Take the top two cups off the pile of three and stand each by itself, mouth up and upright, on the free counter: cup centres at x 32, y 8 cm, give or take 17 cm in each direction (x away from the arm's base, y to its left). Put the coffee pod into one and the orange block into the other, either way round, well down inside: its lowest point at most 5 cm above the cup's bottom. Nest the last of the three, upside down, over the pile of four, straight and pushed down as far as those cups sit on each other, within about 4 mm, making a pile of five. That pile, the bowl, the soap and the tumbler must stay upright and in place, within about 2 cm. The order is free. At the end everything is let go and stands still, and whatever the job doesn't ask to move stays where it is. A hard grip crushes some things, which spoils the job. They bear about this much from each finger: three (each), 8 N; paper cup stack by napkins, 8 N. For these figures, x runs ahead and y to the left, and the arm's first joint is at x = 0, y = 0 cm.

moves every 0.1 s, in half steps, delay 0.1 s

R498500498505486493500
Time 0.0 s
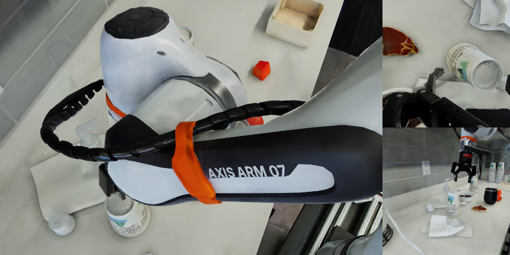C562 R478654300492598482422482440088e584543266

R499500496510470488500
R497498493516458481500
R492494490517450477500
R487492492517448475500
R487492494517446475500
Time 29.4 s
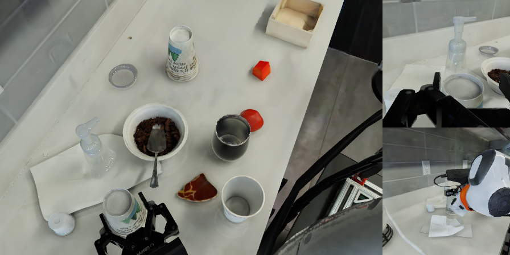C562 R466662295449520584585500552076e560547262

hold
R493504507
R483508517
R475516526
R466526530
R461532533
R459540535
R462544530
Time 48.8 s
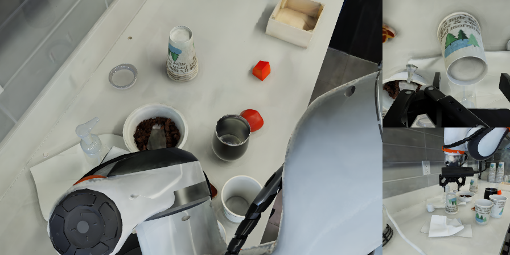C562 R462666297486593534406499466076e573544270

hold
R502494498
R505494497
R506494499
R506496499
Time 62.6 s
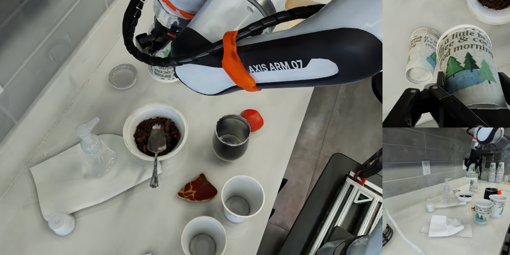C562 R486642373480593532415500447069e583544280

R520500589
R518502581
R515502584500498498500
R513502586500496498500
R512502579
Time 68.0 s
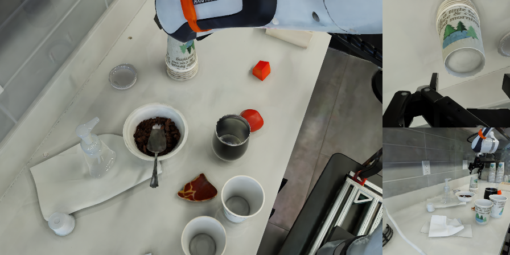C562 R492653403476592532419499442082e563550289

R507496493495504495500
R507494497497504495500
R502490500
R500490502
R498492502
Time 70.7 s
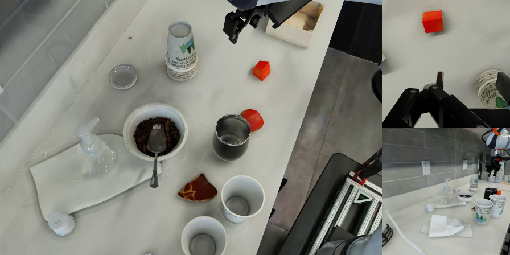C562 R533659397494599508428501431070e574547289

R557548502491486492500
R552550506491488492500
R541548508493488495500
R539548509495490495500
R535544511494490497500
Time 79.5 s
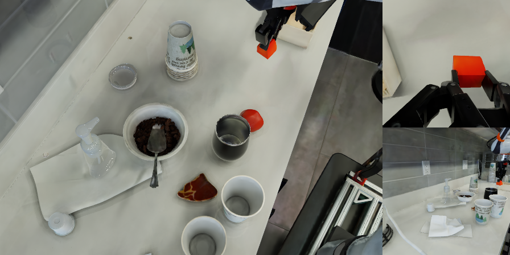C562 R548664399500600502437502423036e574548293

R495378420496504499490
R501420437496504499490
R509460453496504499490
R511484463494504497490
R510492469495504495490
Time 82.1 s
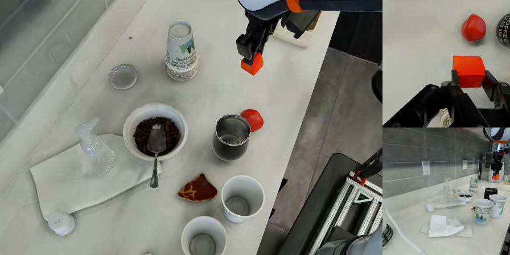C562 R528652364500600493441494420036e593544277

R454502199492480499490e658526405
R481502261496484499490e635526421
R510514252503484494490e651542422
R542524274510486492490e655554431
R560534296512488490490e650562438
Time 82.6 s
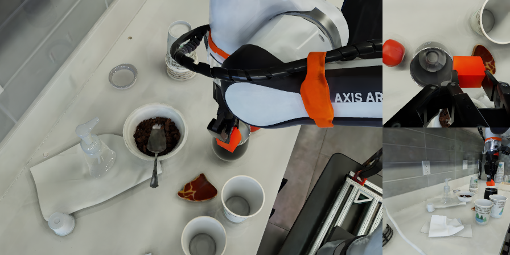C562 R520655319506599489450493414036e610547266

R559530346514490492490e627558450
R549518413513496498490e592546464
R533506463508498501490
R521498488
R513496496
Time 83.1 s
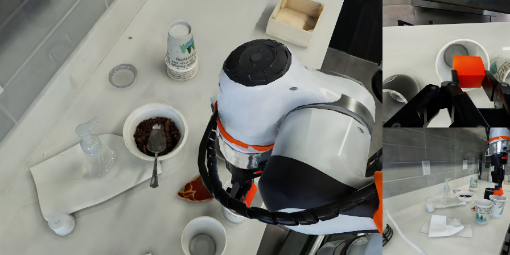C562 R526659300509599494454499411036e624552261

R511496498
R511496498
R511496498
R508496499
R506498501
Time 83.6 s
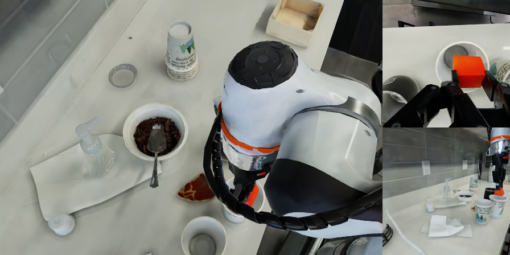C562 R527658300509599495454499411036e626553260

R504498503
R504500503
hold
hold
hold
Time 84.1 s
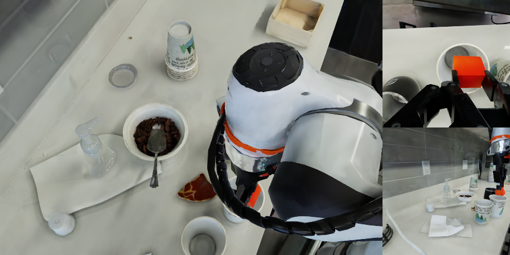C562 R528658300509599495453500411036e627554259

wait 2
R496512501
R491524502
R491542504
R487558506
R486570508
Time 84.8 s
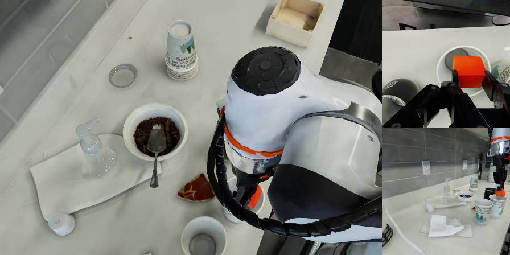C562 R528661299510599495454500411036e625553260

R486572508
R488564508
R488556510
R488546510
R488540510
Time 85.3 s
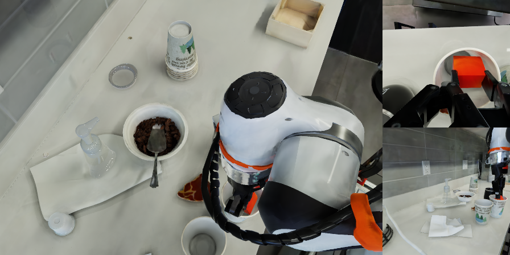C562 R528671299511599496454501411036e619550262

R490536510
R490528508
R490526508
R490526508
R490528508
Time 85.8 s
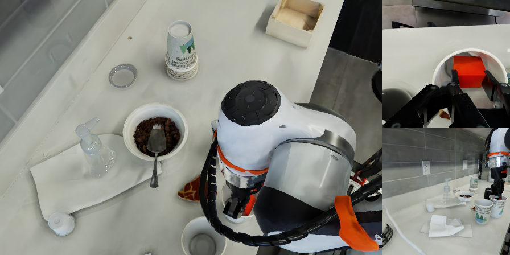C562 R528675299511599496454501411036e615548263

R490526508
R490520508
R490514508
R490510508
R490510508
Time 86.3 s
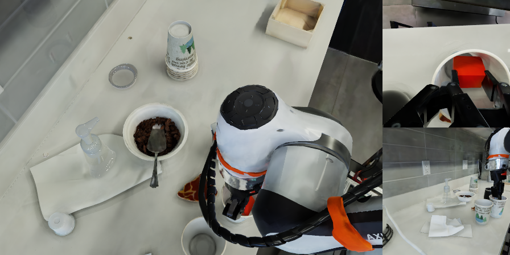C562 R528677299511599495454501411036e613547264

R490508508
R493508505
R496506501
R496504499
R496502497
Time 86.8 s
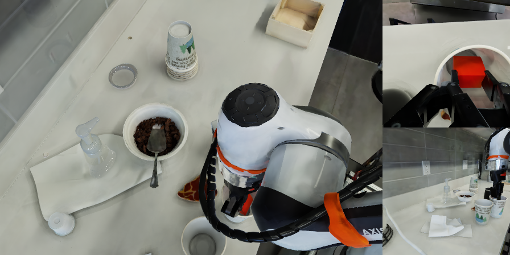C562 R527678301509599495453500412036e612547264

R496500497
R497498495
R499498496
hold
hold
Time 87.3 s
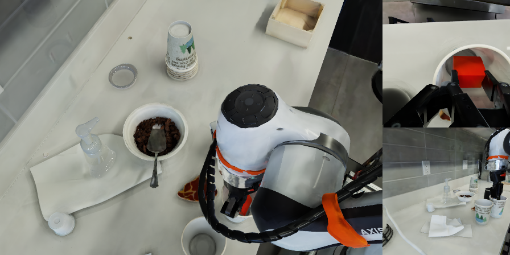C562 R527679300509599495454500411036e612547265

R500498500500502500514
R500498500500502500508
R500496500500502500508
R500494500
R500482500
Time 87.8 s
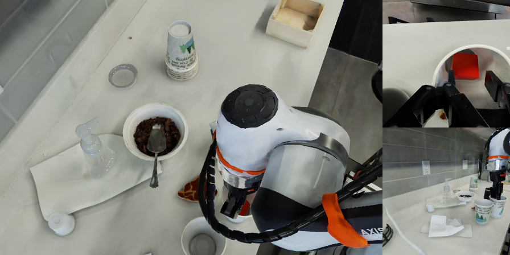C562 R527679300509599495454500411044e612547265

R500470500
R500442500
R502414498
R505384497500502498526
R503364494500500500526
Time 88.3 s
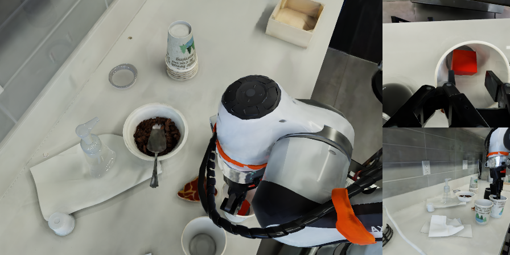C562 R526671301509599495454500411047e617549263

R504392491500500500523
R504430489500502500513
R505466485
R507486485
R505492485497502495500
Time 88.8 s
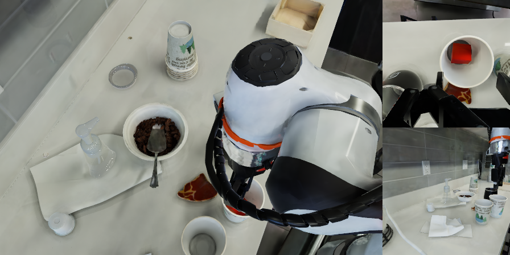C562 R526658302507600496454500411070e626553260

R505492485497502495500
R502492488
R501492494
R500494500
R500496502
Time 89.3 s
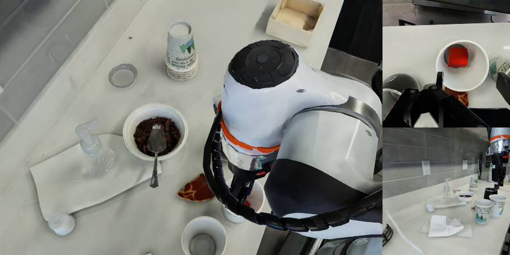C562 R526658300509599495454500411070e626553260

hold
hold
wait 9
R495498503e494496501
R478492508502498500500e476488508
R452482518504496501500e450474515
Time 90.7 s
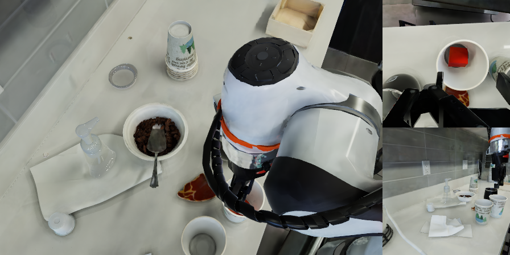C562 R526657300509599495453500412070e624552260

R416474527504494501500e416460527
R378470534504492501500e377446540
R339474537506490501500e338440551
R303486533506484501500e304442561
R276504523504480501500e277452564
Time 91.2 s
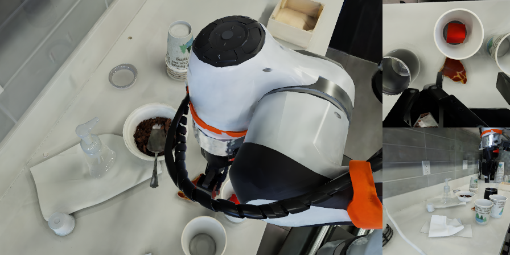C562 R509649305506600500455502411070e610548264

R256524512504478501500e257470561
R244544499502476500500e244494554
R238564486502476500500e243518546
R307558489500480500500e306524535
R312572481500480502500e316540529
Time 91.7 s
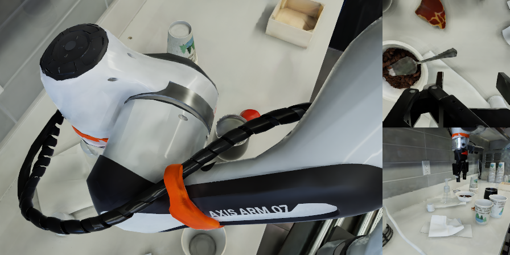C562 R469653302505600503466504406070e576545271

R317578476497482506500e327554523
R310586463497480508500e328566515
R318594452497480508500e336576508
R338596454499482506500e351578503
R368586463499484506500e380572500
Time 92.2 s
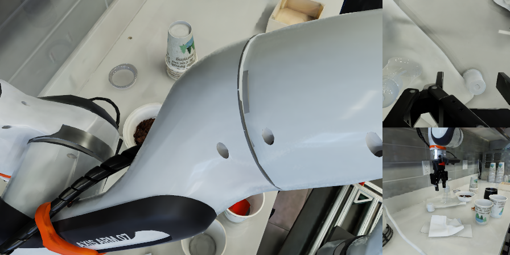C562 R441667293502600500474501403070e550552274

R404562478499488504500e415556498
R436536494501490504500e447536498
R460518505501492504500
R474506507501494504500
R482504507501494504500
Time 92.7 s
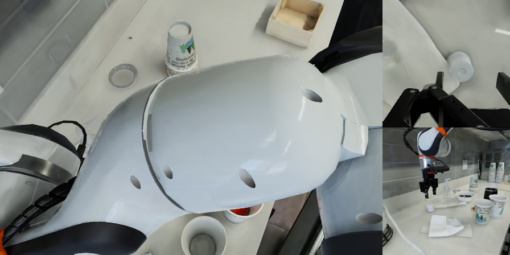C562 R430674290502600499478500403070e538559274

R487506506501496504500
R489508506502496502500
R491508506
R491508506
R493506505
